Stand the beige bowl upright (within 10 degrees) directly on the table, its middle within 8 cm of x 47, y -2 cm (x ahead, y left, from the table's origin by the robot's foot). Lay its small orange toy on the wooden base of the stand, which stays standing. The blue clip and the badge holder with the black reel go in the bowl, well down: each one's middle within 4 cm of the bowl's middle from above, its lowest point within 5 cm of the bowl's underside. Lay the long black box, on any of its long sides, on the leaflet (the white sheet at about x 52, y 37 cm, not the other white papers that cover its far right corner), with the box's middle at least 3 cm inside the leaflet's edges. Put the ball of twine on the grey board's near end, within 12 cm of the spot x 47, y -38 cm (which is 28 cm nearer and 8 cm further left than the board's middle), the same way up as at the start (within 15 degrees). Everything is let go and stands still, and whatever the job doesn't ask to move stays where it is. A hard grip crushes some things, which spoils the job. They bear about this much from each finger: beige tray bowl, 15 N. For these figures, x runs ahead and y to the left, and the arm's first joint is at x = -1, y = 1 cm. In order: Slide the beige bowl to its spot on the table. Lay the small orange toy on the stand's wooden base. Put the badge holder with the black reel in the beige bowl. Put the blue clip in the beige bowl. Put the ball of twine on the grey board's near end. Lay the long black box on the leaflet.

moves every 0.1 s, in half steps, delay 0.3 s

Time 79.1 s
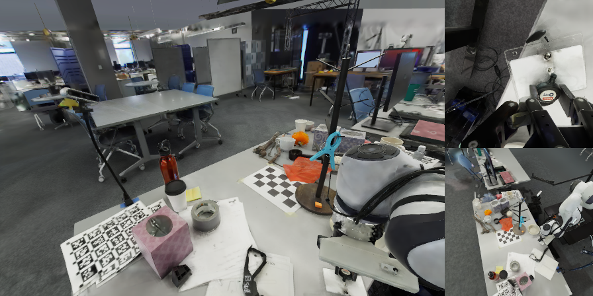C528 R571628312510599498414510551031e614471266

R585484581499480510490
R602500609499476512490
R607506625500474515490
R600510621500474515490
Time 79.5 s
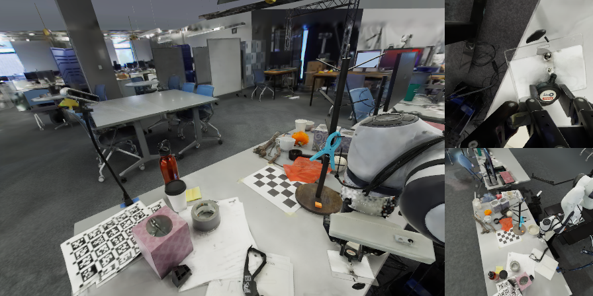C528 R575617318507600499413506548031e623465265

R588514613500476515490
R559534590500480513490
R535554573501482511490
R511568549500488508490
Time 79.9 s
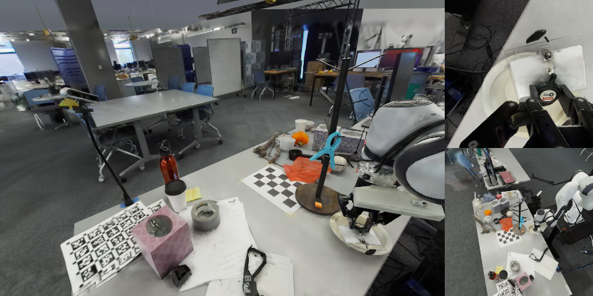C528 R593617336501600500407501538031e630464273

R497576530498492506490
R490570520497496503490
R487560515
R488546513
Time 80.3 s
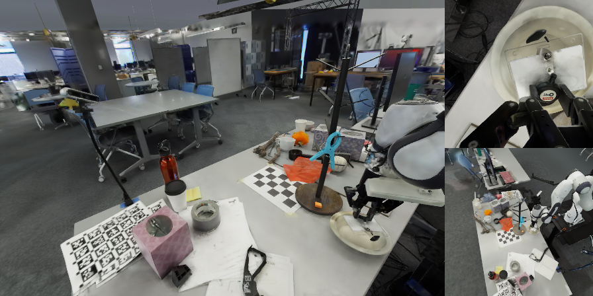C528 R602621346497600501405497531031e633467280

R488536511
R490528512
R493524510
R496516507
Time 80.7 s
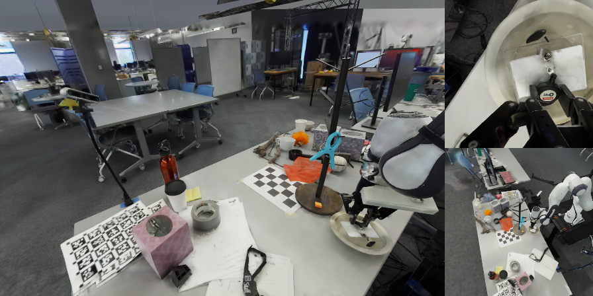C528 R601628347497600500405497530031e631472285

R499510502500498500490
R499508502500498500515
R499508502500498500515
R499508502500498500515
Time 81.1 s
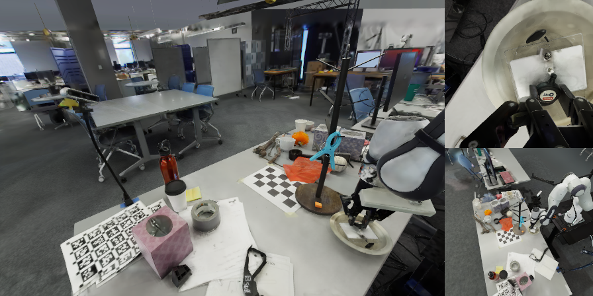C528 R601629347496600500405497530031e631473286

R499508502500498500509
R499508502
R499508502
R499508502
